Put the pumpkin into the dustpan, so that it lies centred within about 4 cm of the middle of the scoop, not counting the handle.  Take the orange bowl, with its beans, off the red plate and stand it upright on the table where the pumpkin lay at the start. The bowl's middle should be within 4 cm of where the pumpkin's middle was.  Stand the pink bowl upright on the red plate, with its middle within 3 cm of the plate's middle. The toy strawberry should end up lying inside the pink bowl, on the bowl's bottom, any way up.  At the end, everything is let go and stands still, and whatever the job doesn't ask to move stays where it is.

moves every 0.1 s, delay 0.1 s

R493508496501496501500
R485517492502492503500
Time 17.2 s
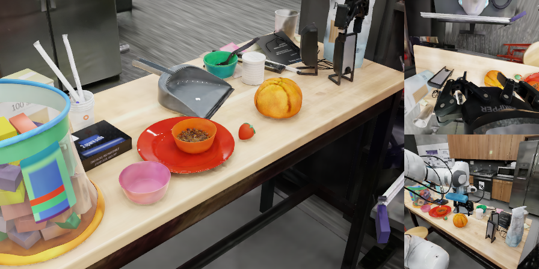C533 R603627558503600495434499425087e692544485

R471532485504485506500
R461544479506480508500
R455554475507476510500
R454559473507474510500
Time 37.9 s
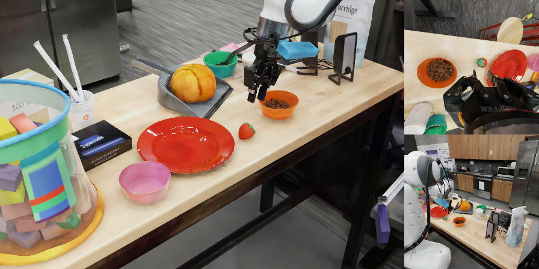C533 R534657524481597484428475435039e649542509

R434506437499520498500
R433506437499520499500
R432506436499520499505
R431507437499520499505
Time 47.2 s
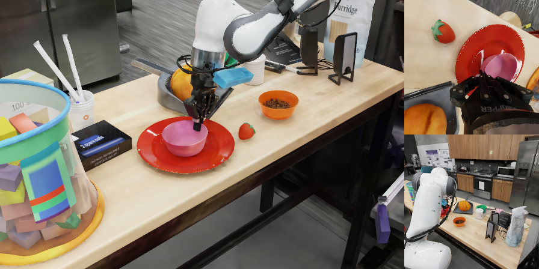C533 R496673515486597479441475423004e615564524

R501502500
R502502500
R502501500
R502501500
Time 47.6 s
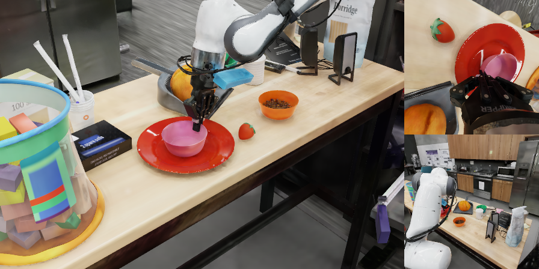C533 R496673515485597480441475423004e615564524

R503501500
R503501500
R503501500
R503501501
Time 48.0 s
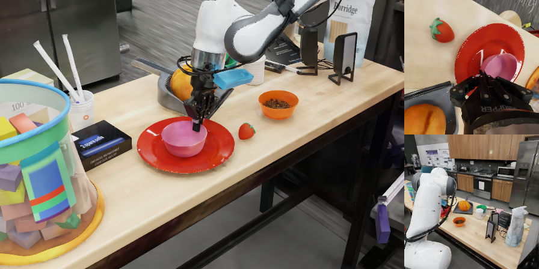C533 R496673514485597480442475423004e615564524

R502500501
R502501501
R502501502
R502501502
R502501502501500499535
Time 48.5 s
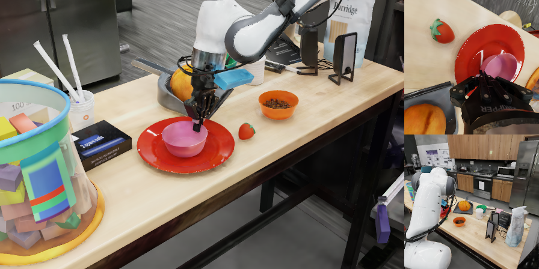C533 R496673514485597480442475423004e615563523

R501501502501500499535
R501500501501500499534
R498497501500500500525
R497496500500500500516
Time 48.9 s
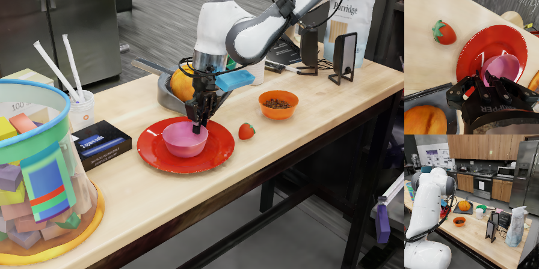C533 R497674515486597481442476422028e615563523

R497496500500500500506
R497496500
R497497500
R498498499
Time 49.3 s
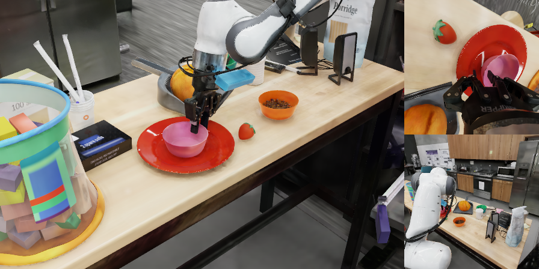C533 R497674515486597481442476422040e615563523

R498499499
hold
hold
R499501499
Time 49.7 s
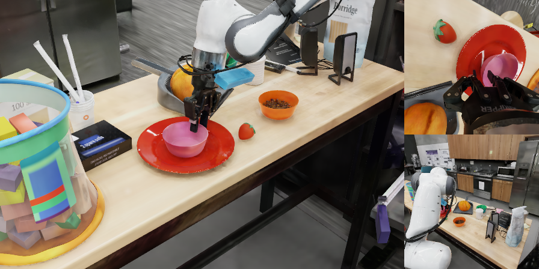C533 R497673515486597481442476422040e615563523

R501488501
R503475504
R509463507
R516455509
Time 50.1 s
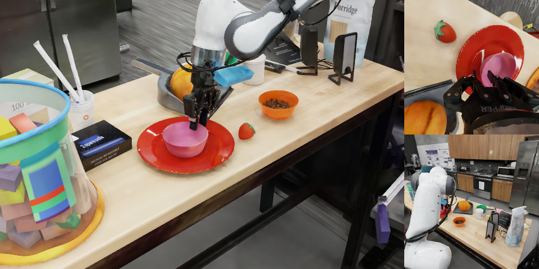C533 R497670515486597481442477422040e616562523

R522462508501492500505
R526474504502483500505
R530489501504475500508
R533499500505470500500
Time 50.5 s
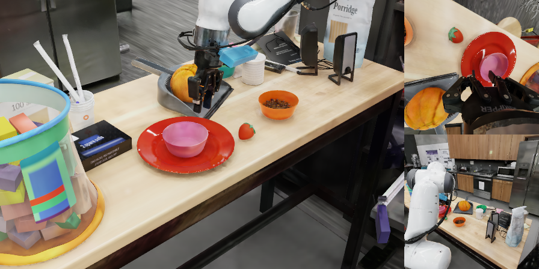C533 R500659518488598483449479417045e621558522

R536505500506468500507
R538507501506466500500
R539507502507466500507
R539506503507466500500
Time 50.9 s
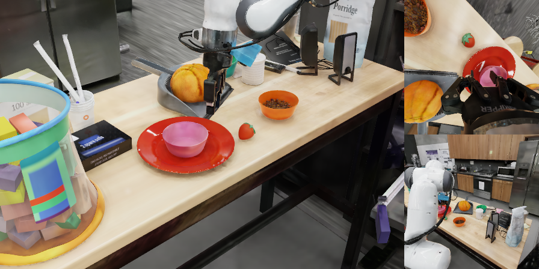C533 R509660517495599486480485403052e625555521

R540506503507466500508
R540506503507466500500
R540506503508465501507
R539506503508465501500
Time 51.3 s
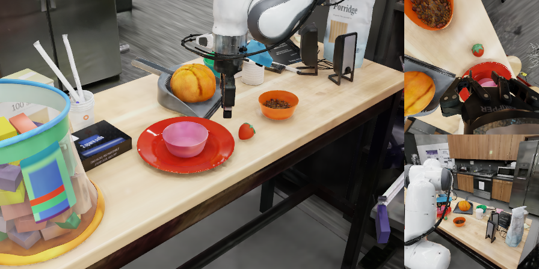C533 R518663517500600492512492401061e629552519

R537505503507466501507
R535505503507467502500
R525504503505477503500
R516502503503486504500
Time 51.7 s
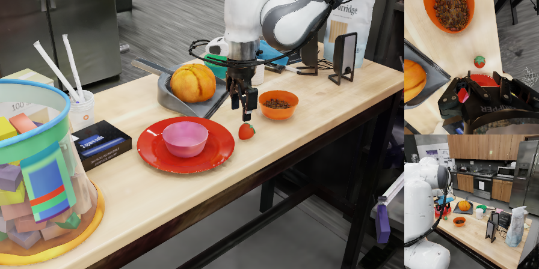C533 R528664517503600498541497409068e633549517

R508501503502492504500
R504501503501495504500
R502501503500496504500
R501501503500496504500
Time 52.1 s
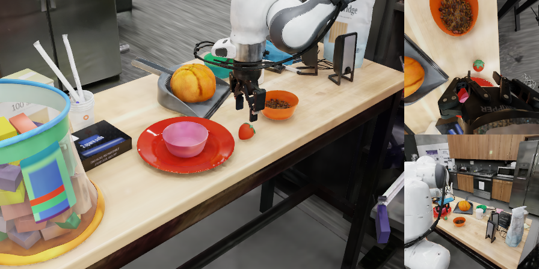C533 R529664517503600500545499411068e635547515

R501501502500497503500
hold
hold
R500499498
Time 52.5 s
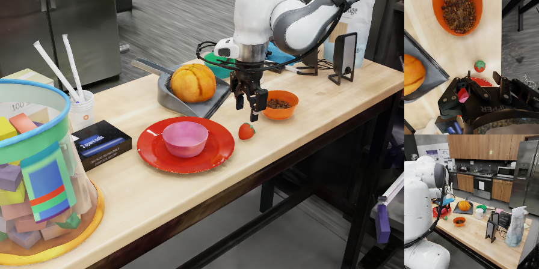C533 R530665518500600501548500412068e637547515

R500499498
hold
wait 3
R500515499
R501530500
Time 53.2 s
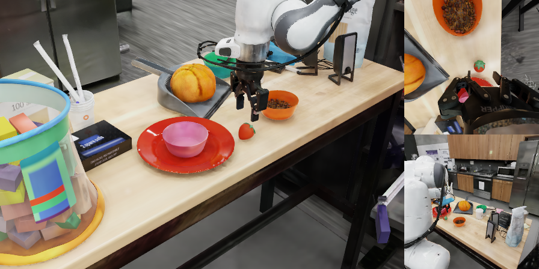C533 R530665518500600501548501412068e637547515

R501539500
R499541502
R497538503
R495529503
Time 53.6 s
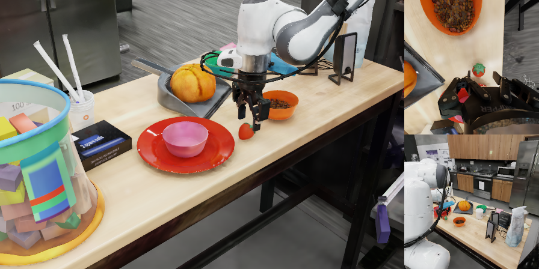C533 R531674518500600498549499413068e634548517

R495521502
R495513501502502500460
R495508501503502500460
R495506501503502500460
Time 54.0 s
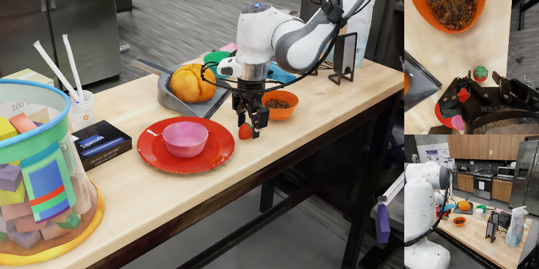C533 R531678518500600497549498413060e632550519

R496506502503501500460
R496506502503501499460
R496506502503501499460
R497506502502501499460
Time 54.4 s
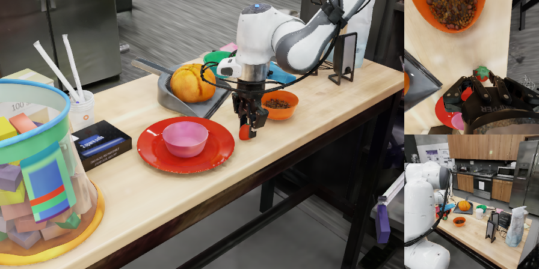C533 R531678518500600499549500413041e632550519

R497506502501501499460
R497506502
R498506502
R498506501
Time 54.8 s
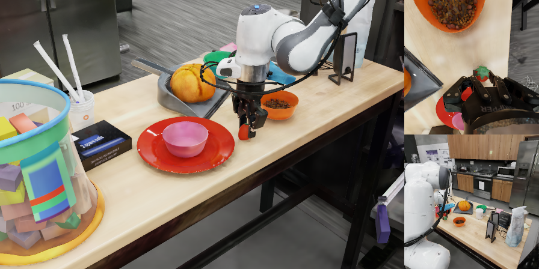C533 R531678518499600500548501412041e631550518

R498506501
R498496501
R499486501
R493462499
R488439496
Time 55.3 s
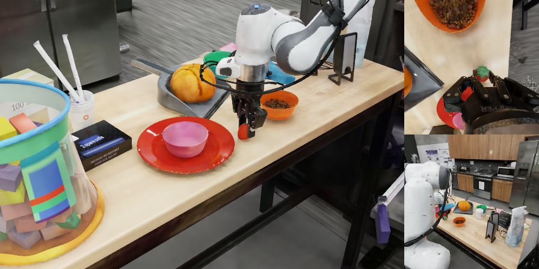C533 R530677518499600501548501412041e632550518

R491443495
R497456493
R504475492498499498490
R507488493497498498490
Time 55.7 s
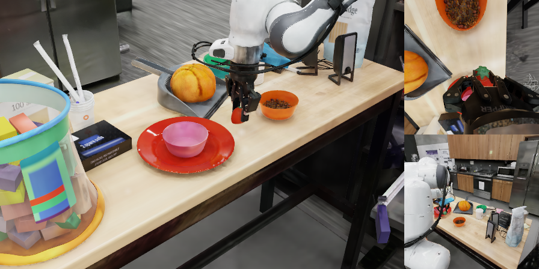C533 R526665519499600502546503411041e634548516

R506494495497498498490
R504496498
R502497500
R500498501
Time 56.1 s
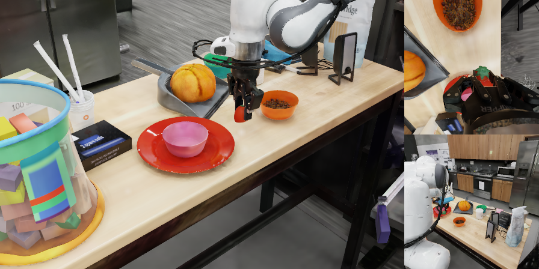C533 R527663517501600500548499412041e635547515

hold
hold
hold
hold
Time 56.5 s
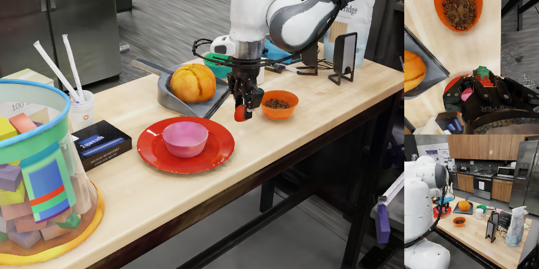C533 R527663517501600500548499412041e635548515

R488499496
R477498492
R455497485
R437498480
R423502477
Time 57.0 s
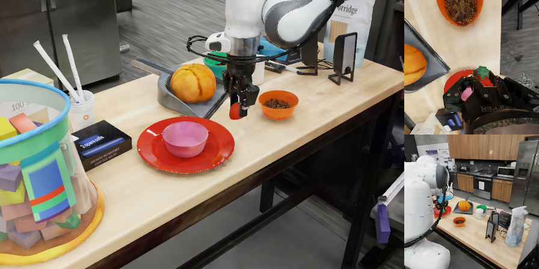C533 R520658514500600499550499413041e631550516

R415505476
R417512480502503499490
R421517484502504499490
R439535491502504499490
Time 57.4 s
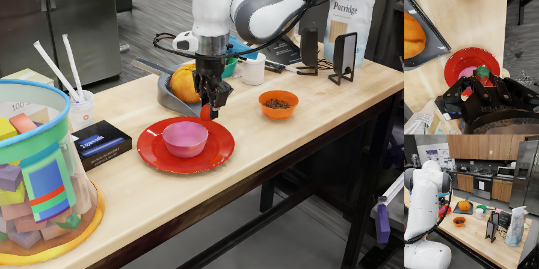C533 R500656505500600497550498414041e617561518

R456550497503504499490
R472555502503503499490
R482553504504503500490
R486542504504503501490
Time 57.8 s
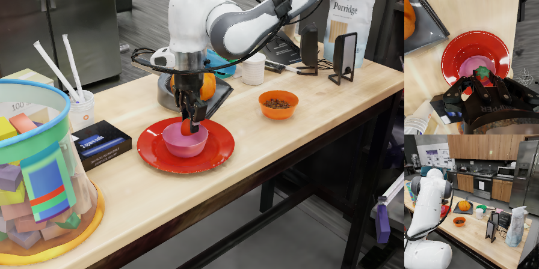C533 R492666503502600496550496413041e607571519

R487532503505503502490
R488522502505503503490
R489515502505503503490
R490512502505502503490
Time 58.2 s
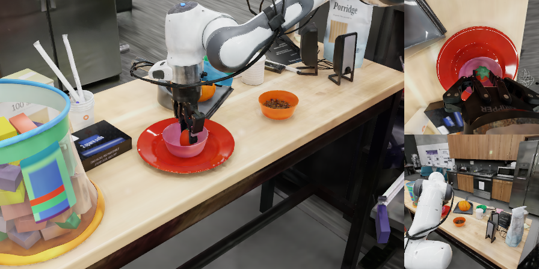C533 R491673503503600496549495413041e604575519

R490511503505502503490
R491512503505502503490
R491512503505502503490
R493512502503502502490
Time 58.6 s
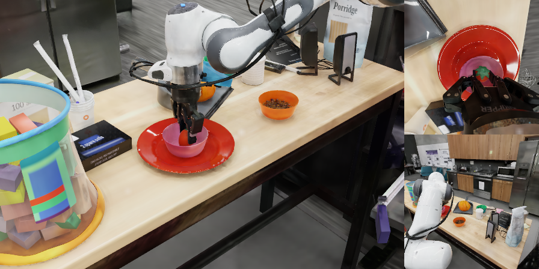C533 R490674504501600498549498413041e604575519

R495509501
R497504501
R498502502
R499502501
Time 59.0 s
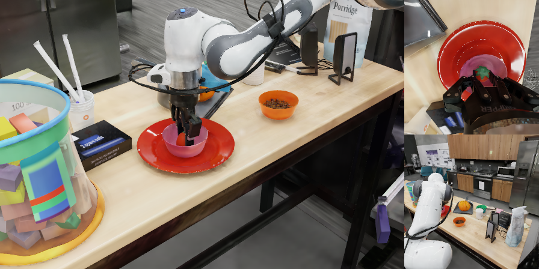C533 R489676504500600500548500412041e603576518

R500502501
R500502501
R501502501
R501502500
R501502500
R501502500
R501502500
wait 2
R501502500500500500514
R501502500500500500513
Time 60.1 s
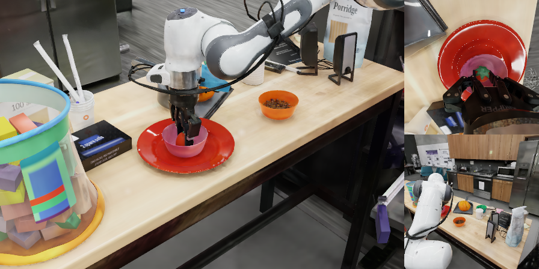C533 R488676504500600500548500412041e603577518

R501502500500500500513
R500500500500500500508
R500494499
R500490499
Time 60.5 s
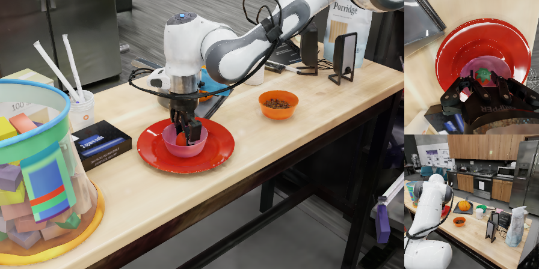C533 R489679504501600499547499412054e602578518

R500489499
R501490499
R502493499
R503496499
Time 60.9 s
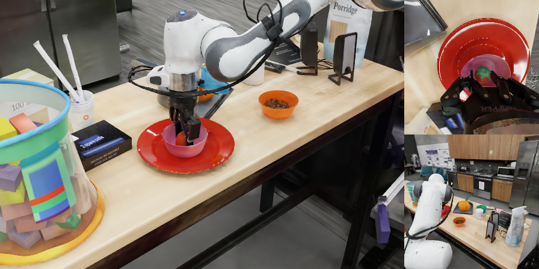C533 R488676504499600500547500412054e603577518

R504499499
R504486500
R505471500
R504446500
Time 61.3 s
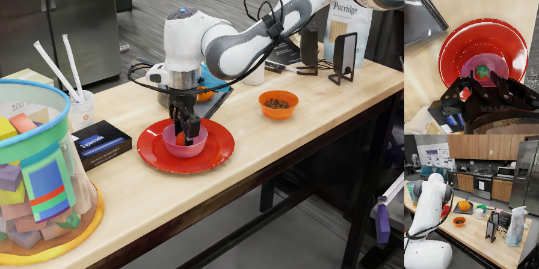C533 R488675504499600500548500412054e603576518

R503426500
R503427499
R503436498
R503463497497499499500
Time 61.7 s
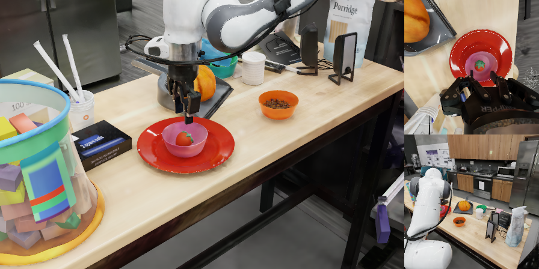C533 R488652505499600503547503412054e607570516

R501485497497499498500
R501500496496498498500
R500505496496498498500
R499505496496498498500
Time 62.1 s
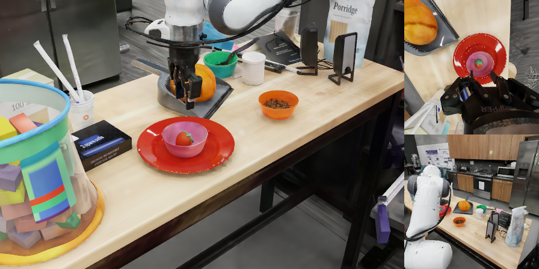C533 R489647505499600504546504411054e609568516

R499505496496498498500
R498504497497499499500
R497502499
R497500500
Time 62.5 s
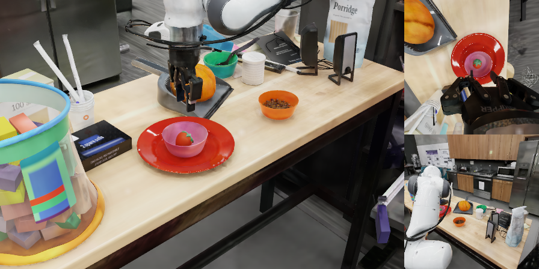C533 R489649504500600501547501412054e608569516

R498499501
hold
hold
hold
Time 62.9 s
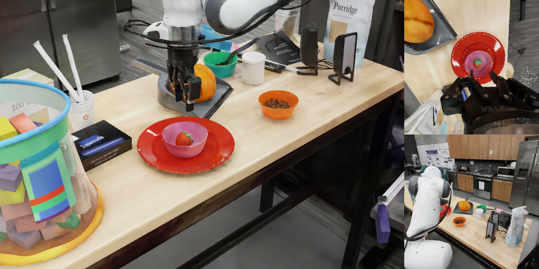C533 R488649504500600500547500412054e608570516

hold
hold
hold
hold
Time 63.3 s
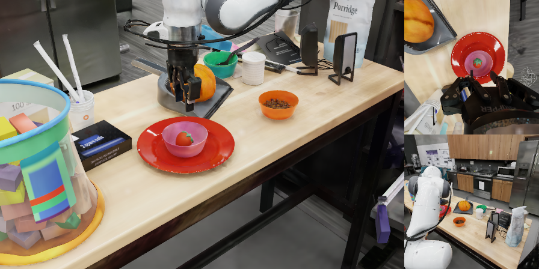C533 R488649504500600500548500412054e608570516

hold
hold
hold
hold
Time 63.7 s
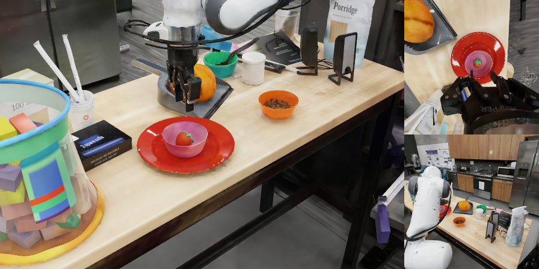C533 R488649504500600500548500412054e608570516

hold
hold
hold
hold
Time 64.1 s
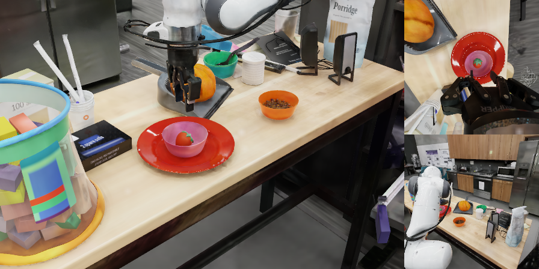C533 R488649504500600500548500412054e608570516

done
